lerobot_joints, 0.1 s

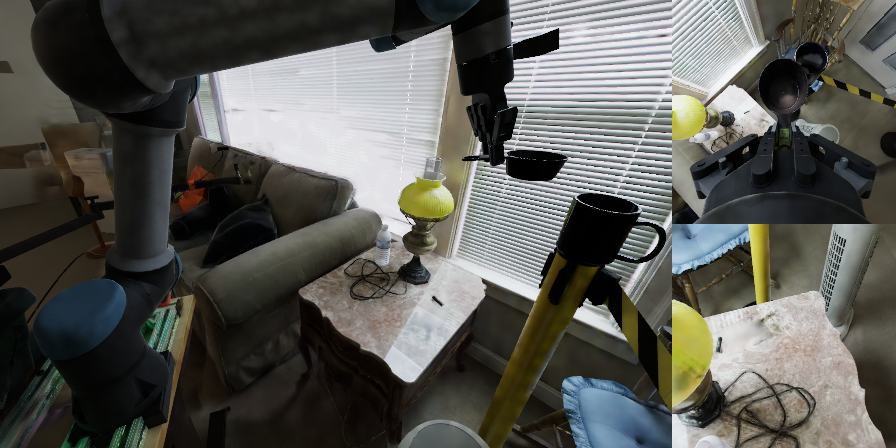R joints -201 -72 61 -99 -92 4, 698 -128 629, 30 -14 -94, -43 -90 0, 18. Camera 258 -466 732, 34 82 -45, 92 -39 0
{"j1.pos": -200.7, "j2.pos": -71.6, "j3.pos": 61.4, "j4.pos": -99.5, "j5.pos": -91.6, "j6.pos": 4.4, "grip.pos": 21}

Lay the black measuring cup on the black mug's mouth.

{"j1.pos": -201.3, "j2.pos": -70.7, "j3.pos": 59.0, "j4.pos": -97.8, "j5.pos": -91.4, "j6.pos": 3.8, "grip.pos": 0}
